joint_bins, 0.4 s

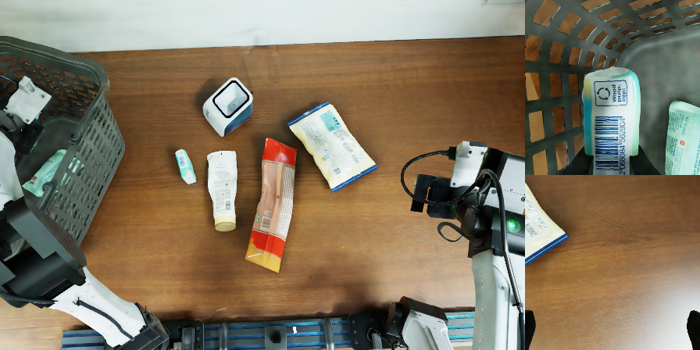R joints -20 56 54 -54 -3 -9, 245 -325 214, 54 -13 -83, -16 -99 4, 97. L joints 32 113 95 -37 4 63, 440 518 177, 52 25 -82, -38 -79 -48, 17. Camera 15 30 919, 36 -2 -93, -5 -100 0

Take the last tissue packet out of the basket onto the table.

128 128 128 128 128 128 255 116 99 147 73 118 93 0
